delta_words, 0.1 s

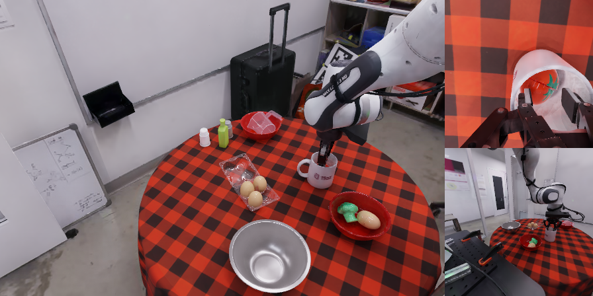R 299 672 730, 0 100 0, -46 0 -89, 39. Camera 750, -3 63 77, 100 4 0

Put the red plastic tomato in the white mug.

R right 1 up 1 near 2 tipaway 0 open 1
